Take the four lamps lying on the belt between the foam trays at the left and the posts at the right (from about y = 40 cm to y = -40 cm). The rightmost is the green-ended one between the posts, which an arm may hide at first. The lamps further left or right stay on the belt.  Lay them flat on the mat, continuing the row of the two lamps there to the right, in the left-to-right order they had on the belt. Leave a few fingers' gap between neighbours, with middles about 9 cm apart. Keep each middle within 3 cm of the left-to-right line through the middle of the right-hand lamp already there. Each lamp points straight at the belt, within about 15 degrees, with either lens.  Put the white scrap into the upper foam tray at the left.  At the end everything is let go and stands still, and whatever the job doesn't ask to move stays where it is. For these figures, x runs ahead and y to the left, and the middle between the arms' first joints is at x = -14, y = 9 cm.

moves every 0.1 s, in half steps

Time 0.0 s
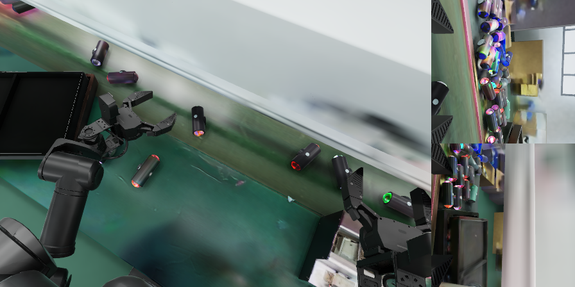C565 R589616291534523591594501465108e538650177 L466658362568527568571499430108e404650236

R491512499496498502468
R480522500493494503468
R464540502485490506471
R455550502482488508484e526496500
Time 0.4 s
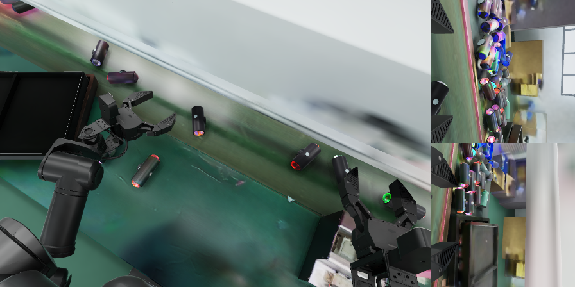C565 R584623291528531591595502469078e538650178 L466658362568527568571499430108e404650236

R453550502482486508500e531496502
R462554497479488507500
R461552499479488507500
R456550503481486506500
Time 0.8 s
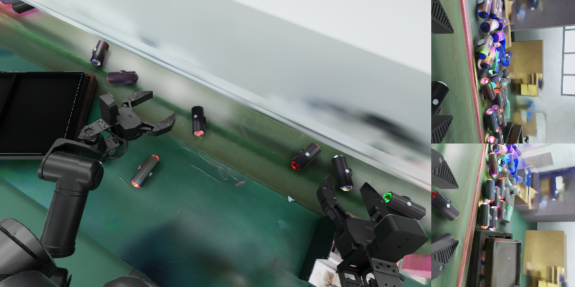C565 R575634291518546587598504478076e543649179 L466658362568527568571499430108e404650236

R454552504481486506500e549490497
R456556499479488507500
R464558498476490506500
R466562501474490506500e565480510
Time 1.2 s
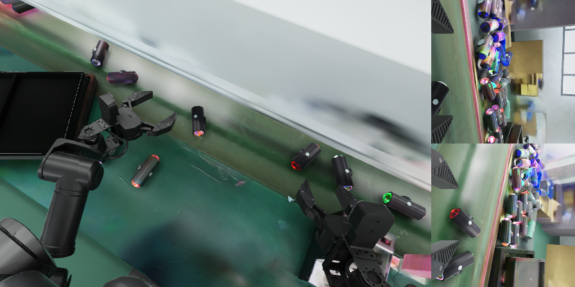C565 R565646291508559580599506486076e553647180 L466658362568527568571499430108e404650236

R465562510474492506500
R469562515473496507500
R472560527472502512500e529486559
R482560536471510514500e539478557
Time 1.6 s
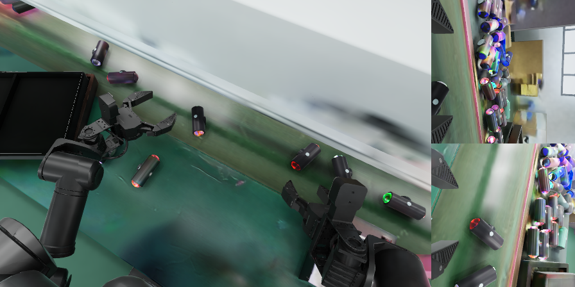C565 R559658294503574568598510484076e560644189 L466658362568527568571499430108e404650236

R500550541471520514500
R512540545476524515500
R523528549481528517500e531474552
R529520548485532515500e532472545
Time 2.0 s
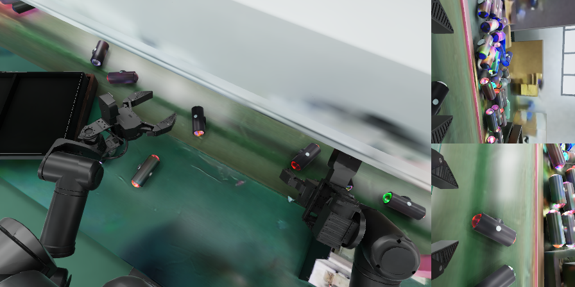C565 R562666303505584554592517464076e565640200 L466658362568527568571499430108e404650236

R541516546486534513500
R535514548487534516500
R533512547492532517500e514476544
R526508541494526516500e524472531
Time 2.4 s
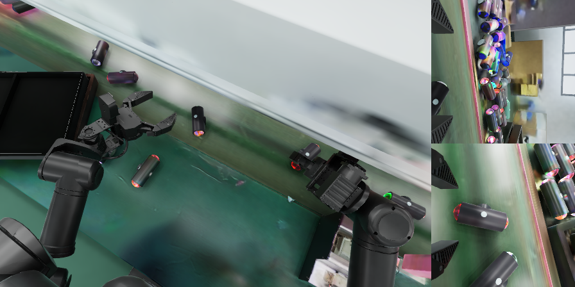C565 R569669312507589546578523442076e567636208 L466658362568527568571499430108e404650236

R528508530494520511500
R520508526497516508500
R514506522499514507500
R510504518499510507500e521480509
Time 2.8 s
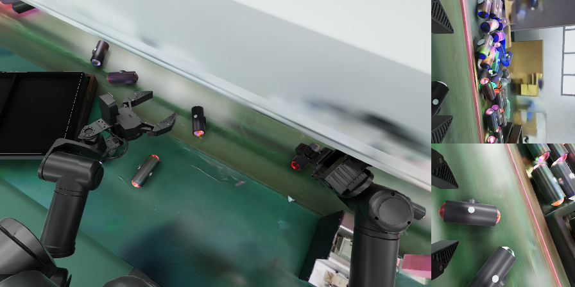C565 R572671316506590542570527433076e568633212 L466658362568527568571499430108e404650236

R511502515498508505500e528476505
R515504511498508501500
R510504513499508503500
R507504512498508505500
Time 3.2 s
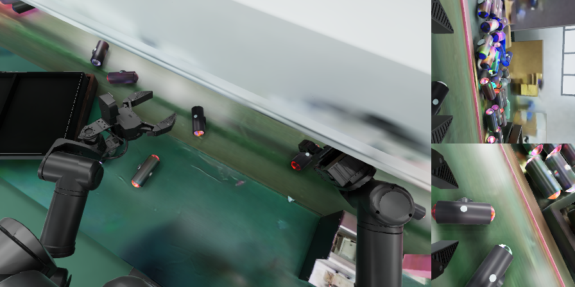C565 R575672318506591541565527429076e571630213 L466658362568527568571499430108e404650236

R505502513500506504500e516484506
R503500507e517486499
R506500500
hold
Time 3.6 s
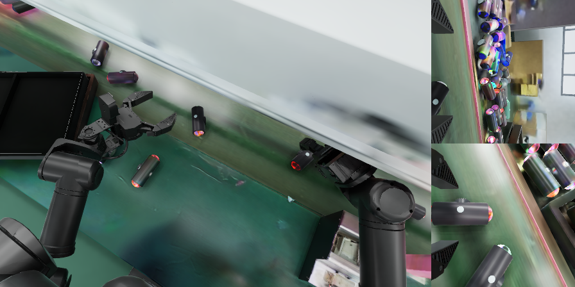C565 R575673319506591541563528428076e573628215 L466658362568527568571499430108e404650236

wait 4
R499512509490498507500
R499528518479496511500
R502534521480498509500
R501532517489500505500
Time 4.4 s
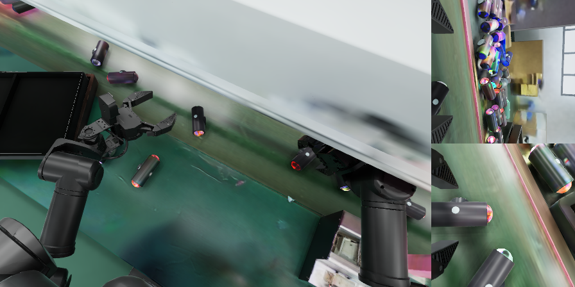C565 R575678322500595531563524426076e573623222 L466658362568527568571499430108e404650236

R498532512493500505500e507474523
R498520505e514478512
R507514501
R502516504
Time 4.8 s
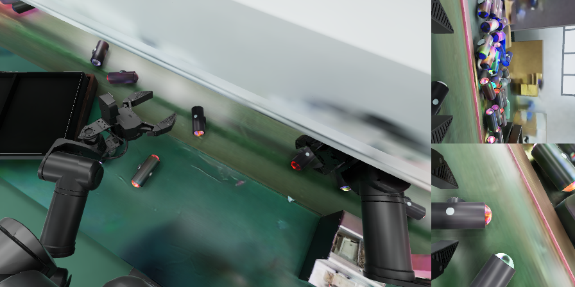C565 R575682324498596529562524425076e574620225 L466658362568527568571499430108e404650236

R501520502
R498516505
R500516504
R497516503
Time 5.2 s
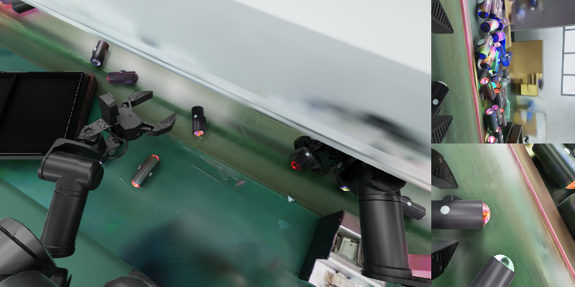C565 R575685324498596529562524425076e573620226 L466658362568527568571499430108e404650236

R499514503
R498508501e506490504
Re507490501
hold
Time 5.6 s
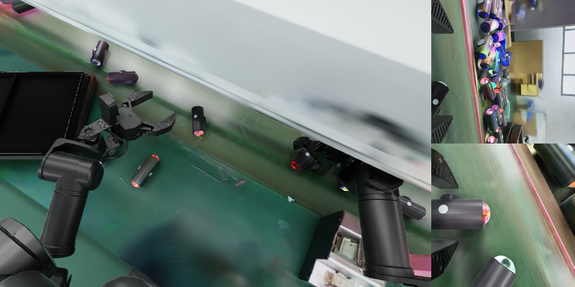C565 R575687325498596528562524425076e574619226 L466658362568527568571499430108e404650236

hold
hold
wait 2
R498500501500500500460
R498500501500500500460
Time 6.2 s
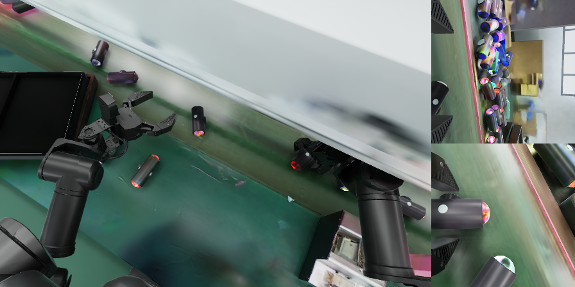C565 R574686325498596529562524425060e574619226 L466658362568527568571499430108e404650236

R498500501500500500460
R505504496497500499460
R503504497497500499460
R503504497497500499460
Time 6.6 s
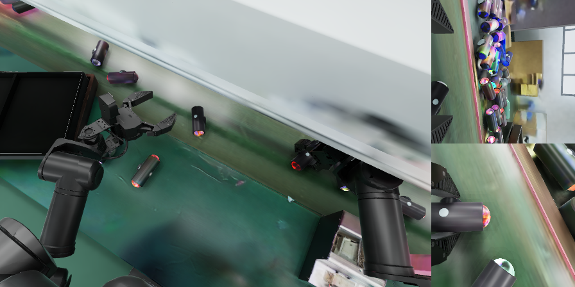C565 R574686325498596529563524426051e574619226 L466658362568527568571499430108e404650236

R503504497
R503504497
R502490495
R502476490
R479462487502496504490
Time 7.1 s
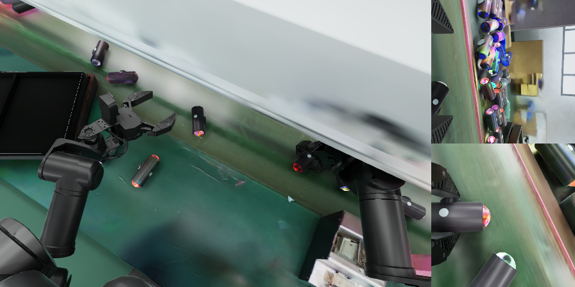C565 R574684323498596527563522425051e574619225 L466658362568527568571499430108e404650236

R458452487502492506490
R439464484502490506490
R434474487503490507490
R428486485501490508490e505506485
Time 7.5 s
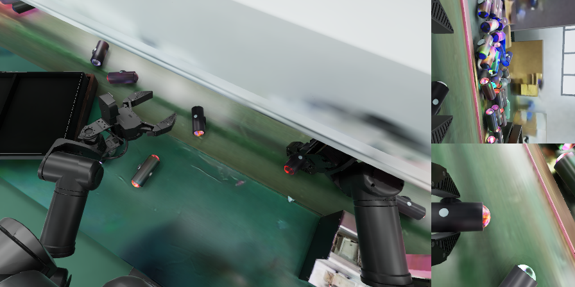C565 R563678319493596527566525429051e574622222 L466658362568527568571499430108e404650236

R427490485500490506490e508502488
R428496485500490504490
R427498485500490506490
R424502484499490507490
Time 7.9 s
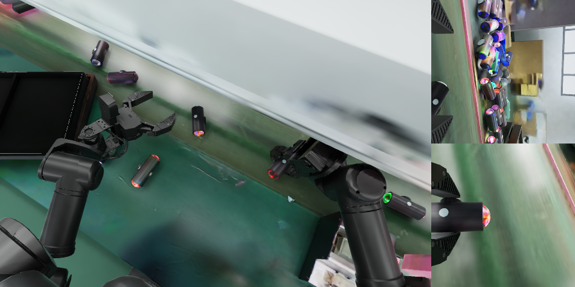C565 R550678316488596525569526433051e574624220 L466658362568527568571499430108e404650236

R422502485499488507490e500500500
R422500485500488506490e506496498
R432498483501490502490
R429496482502490504490
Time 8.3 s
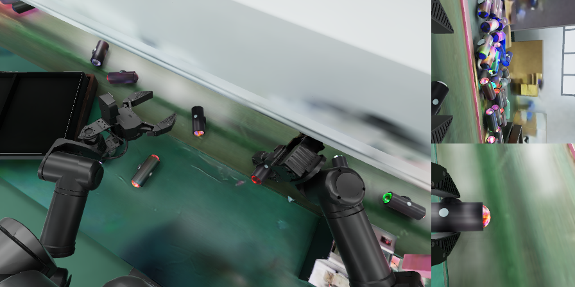C565 R536679312483596523573528437051e573624220 L466658362568527568571499430108e404650236

R424498480502490504490
R425498477503490501490e500500500
R424496475503490501490e505496502
R431492475502490499490
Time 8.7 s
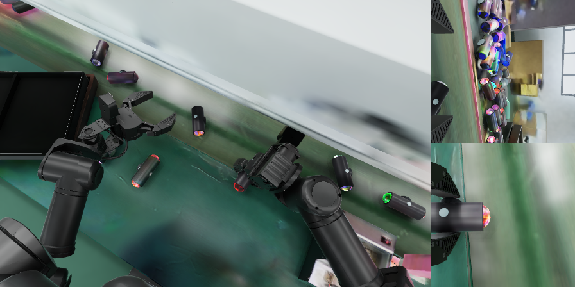C565 R522679307482596523576529442051e572626219 L466658362568527568571499430108e404650236

R431492475502492499490
R427492472504492498490
R426492468504492498490e498498505
R426492468504492498490e502492510
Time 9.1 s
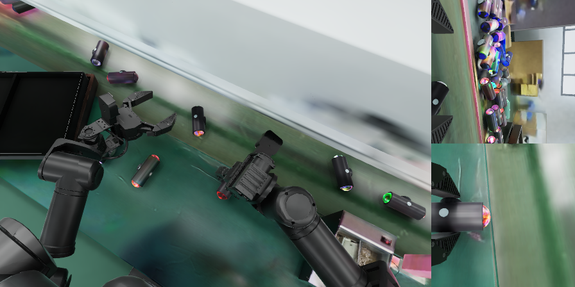C565 R509679301482596523579528445051e569628219 L466658362568527568571499430108e404650236

R433490470505492496490
R433494470505492496490
R426496468504492498490e485500515
R428502469504494498490e489494520
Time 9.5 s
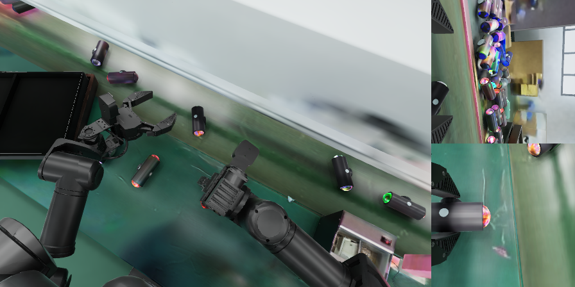C565 R497679295485596525581527448051e567629221 L466658362568527568571499430108e404650236

R438502476506492498490
R454502485504494498490
R463508490
R468512492503496501490e500484520
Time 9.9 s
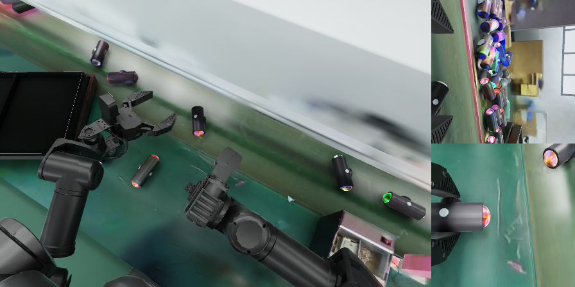C565 R489681292485595526583527451051e564629223 L466658362568527568571499430108e404650236

R470514491e506478524
R481508497
R481506497
R484502498e500484520
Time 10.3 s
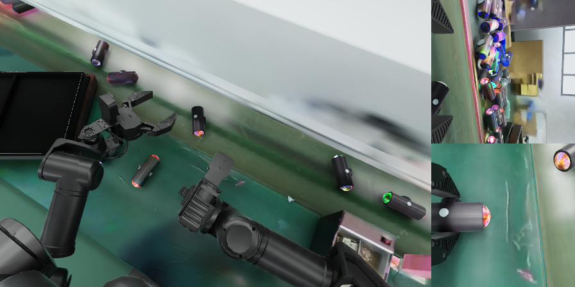C565 R485683290485595527583527452051e564627226 L466658362568527568571499430108e404650236

R487506501502498499490e503478523
R492506506
R489508505
R491508504
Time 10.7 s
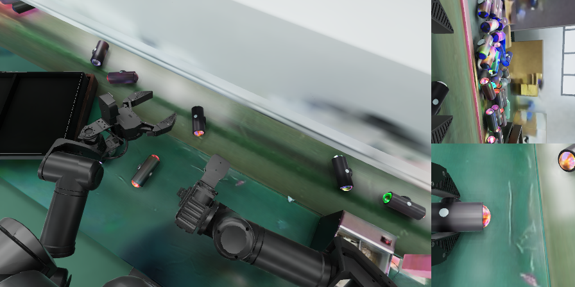C565 R484685290486595527584526453051e564625228 L466658362568527568571499430108e404650236

R493502503e503486512
R494500500e504486514
R496496502
R496496502
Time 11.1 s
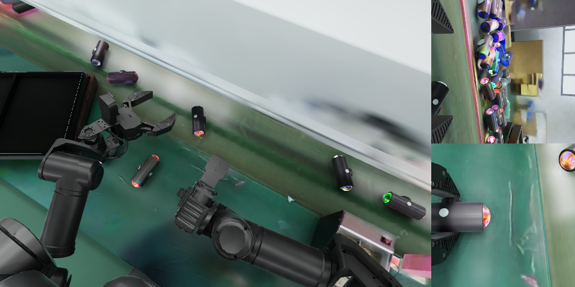C565 R484686290486595527584526453051e565623230 L466658362568527568571499430108e404650236

R496498502
R496498502
R496498502
R496498502
hold
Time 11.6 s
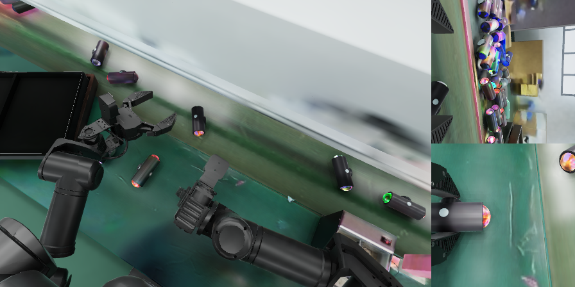C565 R483686290485595527584527453051e565623230 L466658362568527568571499430108e404650236

hold
hold
hold
R500498500500500500525 L500500500500500500468
R500498500500500500525 L500500500500500500468
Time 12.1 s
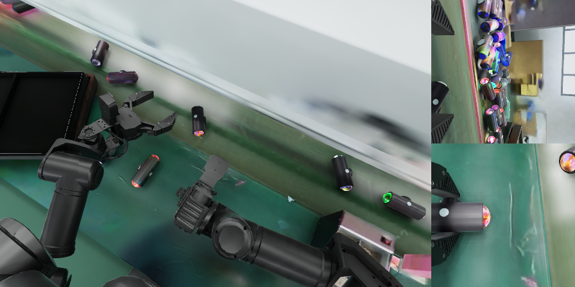C565 R483686291485595527584527453058e565623230 L466658362568527568571499430098e403650236

R506484498500500500523 L502502499496498502472e468488507
R512472497500502500511e520474511 L502502499494498502484e461486510
R533462506501508502500e535466505 L506508493489500505500
R551458513503512503500 L507508495484496504500
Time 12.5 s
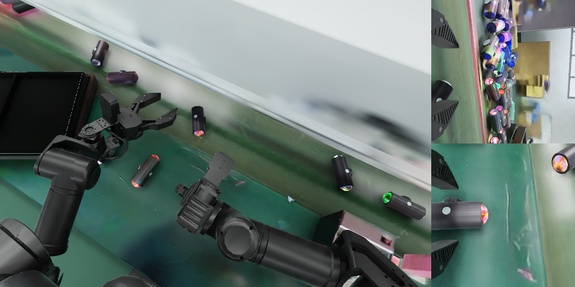C565 R487680291485595528582528451075e569619231 L465660362566533567572496431076e399648238

R562466519504518505500 L509502496486494504500
R566474522504520505500 L510498498486496504500e480492519
R568484523502522506500e543476478 L509500496486496502500e478490525
R569490525505524507500e541476478 L507500497486496504500
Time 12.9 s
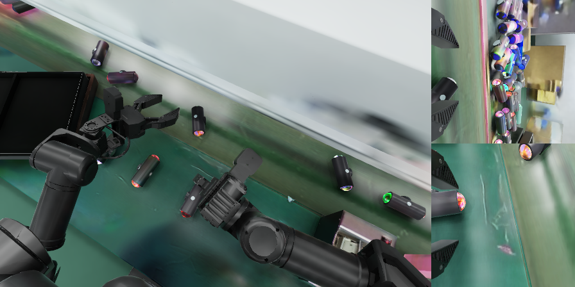C565 R499675295485593533573533440075e577616226 L467661361563542566575491434076e398648241

R573494528506524504500 L509504496484496504500
R569500525504522505500 L510500498486496504500
R568502528505522507500 L508498499486496504500
R570506527505524507500 L507500497486496504500e502500532
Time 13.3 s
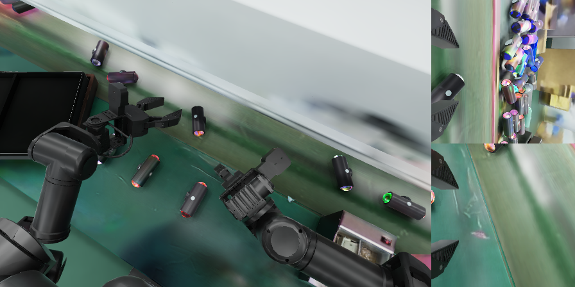C565 R512675301487591539562538432075e582614221 L468662360560550562577485438076e400649246

R570510527504526505500 L508498499486496504500e505500533
R568510528504524505500 L506502498486496504500
R568510528506524504500 L508500499486494504500
R570512527506524504500 L508500499487492505500
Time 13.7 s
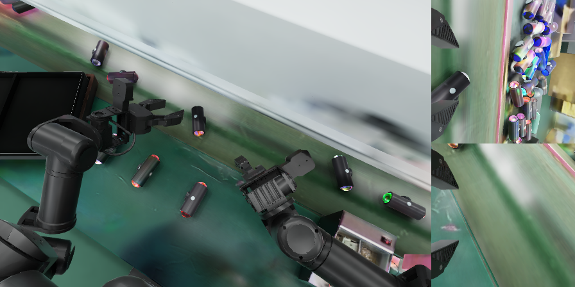C565 R525676307491589545549543424075e585614216 L469664359556559559580481443076e404649252

R569512525504526505500 L512496497489492505500
R571512524503528503500 L514498496489494505500e524502531
R570510522503530503500 L514500496489492505500e527500532
R569512521503530503500 L506502500488490507500
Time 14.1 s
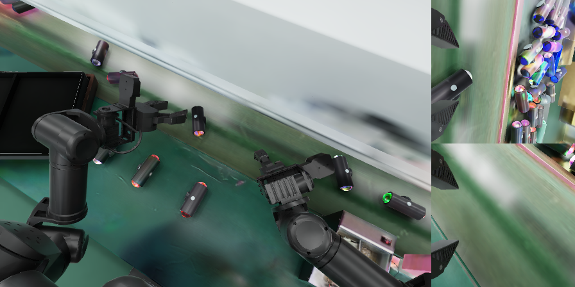C565 R539678313498587549532547418075e586615213 L471664359550566556584479450076e410650258

R573510519502532504500 L509500496489490505500
R572508517502536504500 L508500499490490507500
R572506515499538503500e485520500 L504506498489490509500
R566506511497538503500e481522506 L503506501491490508500
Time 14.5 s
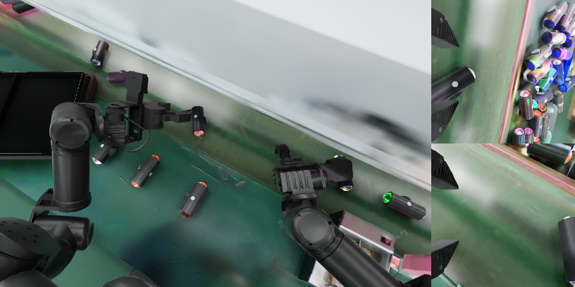C565 R553678316508587549510548413075e584617213 L473665358543572555588479458076e412649264

R564504508498540505500 L507506497490490507500
R560502503497540503500 L510504493490490507500
R555500501495540504500 L511504495492490506500
R552498500495538504500 L513504495492490506500
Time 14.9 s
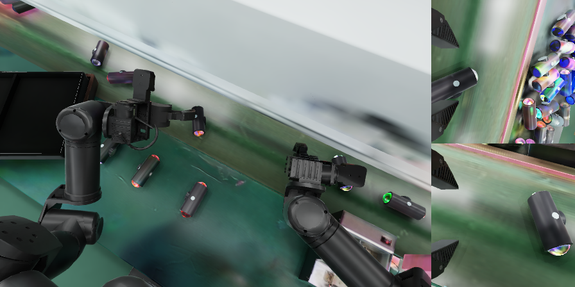C565 R565679317519589543484545412075e581619217 L475665357536577553592480467076e417649267

R552494500496538506500 L512502493492488506500e488494514
R549494497496540506500 L515502494492488506500e468490516
R546492496494540507500 L507510491491490510500
R542490495494538507500e493476535 L512510486491492508500
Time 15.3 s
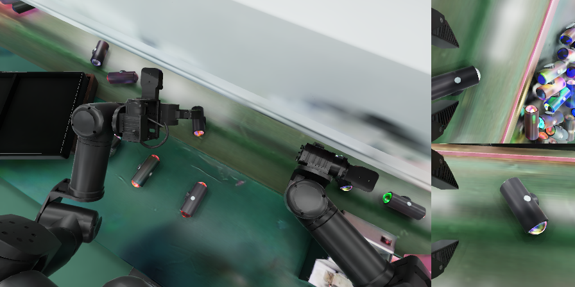C565 R574678316525591533458541419075e578618222 L477666357528581552596481477076e416648269

R543488493497538508500e497472534 L510504493492490508500e485490517
R540488492497538508500 L512504493492490506500e476488521
R539492490495538509500 L507508491491490508500
R538492493495538509500 L509508492490490507500
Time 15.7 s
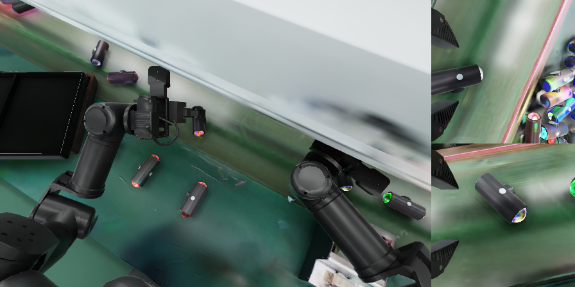C565 R582676314527594523436535432075e576614228 L480666356522585548598482487076e412645273

R541490494498538510500 L509506492490490507500e430454549
R540490492500538511500 L507508491491490508500e425442558
R541492489500540511500e496470526 L506512489491490510500
R539492490500540511500e495468528 L508512488491490508500
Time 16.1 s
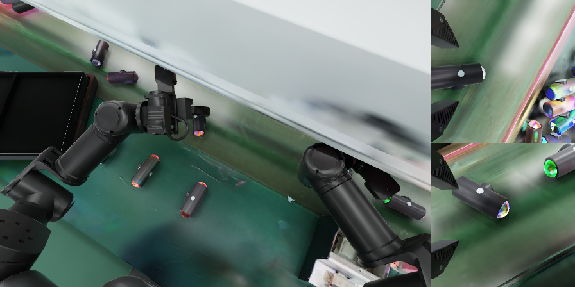C565 R590675312525596515417529452075e574610233 L482667356515588545599484498076e402637282

R527488497499522503500 L502508490493496505500
R523494497500520504500 L500510494494496507500
R521498493500524506500 L500514494492494506500e487466531
R526494494500524506500 L500512494492494506500
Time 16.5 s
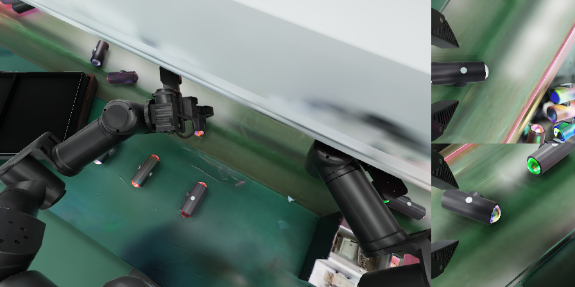C565 R595674311524597511410526466075e573607236 L484668355512590542599485503076e399631288

R512498497500514504500 L496510495496496506500
R510498498502512504500 L496510495495498504500e490478517
R511498495502514504500 L494514496495498504500e487474521
R514502492500516504500 L491514499496496506500
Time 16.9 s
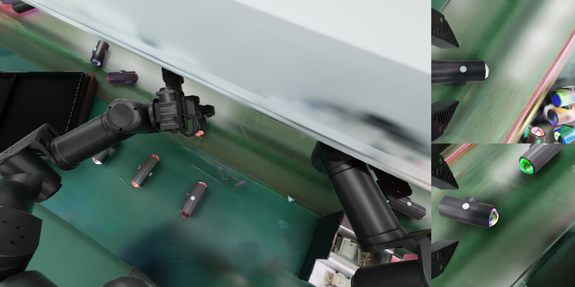C565 R598673311523597510407525474075e571607238 L485670356511591541599486505076e399627292

R512504493500516506500 L493516494495496504500
R513502495500516506500 L496514495495496504500
R508502494500512504500 L493512494495498504500e492476517
R503502497 L493510494e488474518
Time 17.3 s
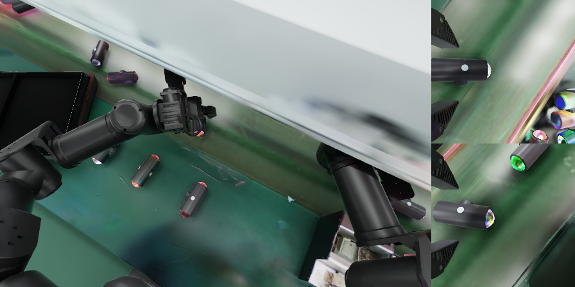C565 R600673310521597508404522482075e569607240 L486671356510591539599486508076e399626293

L488504497
L492506492
L491506493
L491506493
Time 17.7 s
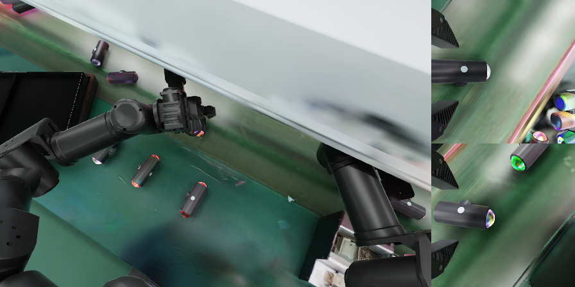C565 R600673310521597508404522483075e569607240 L485671355509592539599487508076e398625294

L492504497
L495502498
L497502499
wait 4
R505518502503504503500 L502520504498500501500
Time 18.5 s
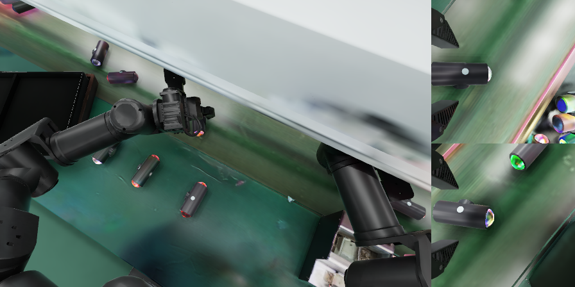C565 R600673310521597508404522484075e568607240 L484672355508592538599488508076e398624294

R508536503507508506500 L504538509494502502500
R504544500505506507500 L504544509
R503538501502504506500 L505536511e504490509
R502530504 L503530507e500488511
